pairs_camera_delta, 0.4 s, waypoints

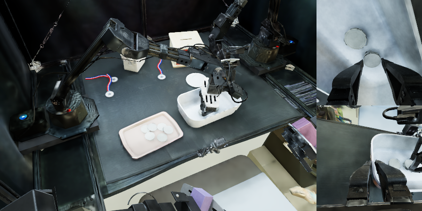R 297 -79 901, 28 94 -18, -88 17 -44, 5. L 181 17 878, 0 67 74, -7 74 -67, 36. Camera 680, 0 -68 -73

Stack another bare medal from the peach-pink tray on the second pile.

R: grip=-4 | L: position x=-1 y=+4 z=+5 rotation rx=+0.0 ry=-0.2 rz=+0.2 grip=+11
